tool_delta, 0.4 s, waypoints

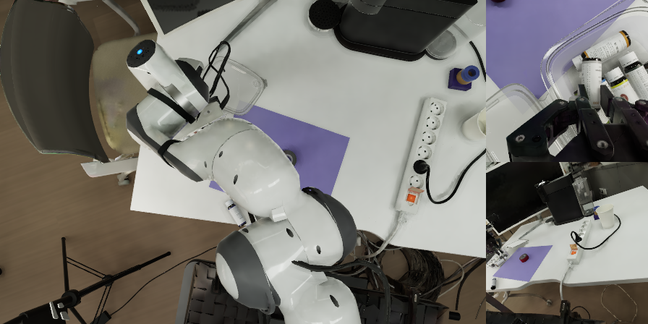R -104 1110 212, 30 92 -25, -88 18 -43, 22. Camera 1159, -1 99 10, 100 1 0

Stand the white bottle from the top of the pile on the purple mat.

R509496475500501500478
